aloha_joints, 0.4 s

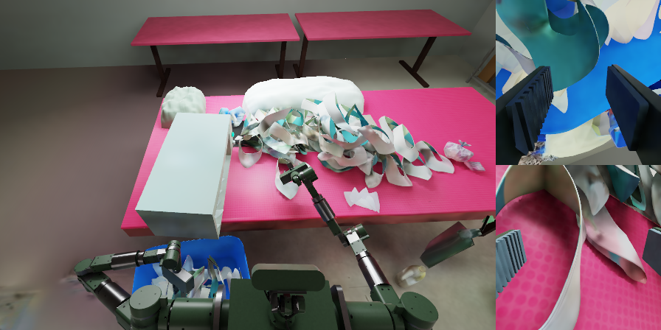R joints 158 -91 -125 -64 5 81 2, 762 -153 94, 77 -9 -63, 26 -86 45, 86. L joints 32 33 -11 -141 -90 99 -50, 134 399 -32, -40 5 -91, -51 -84 18, 40. Camera -101 76 1132, 65 2 -76, 2 -100 -1
[0.556, 0.570, -0.189, -2.455, -1.567, 1.721, -0.875, 0.46, 2.753, -1.585, -2.190, -1.113, 0.083, 1.411, 0.043, 1.00]

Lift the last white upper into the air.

[0.563, 0.567, -0.186, -2.460, -1.559, 1.719, -0.880, 0.46, 2.757, -1.586, -2.200, -1.077, 0.084, 1.378, 0.031, 0.56]
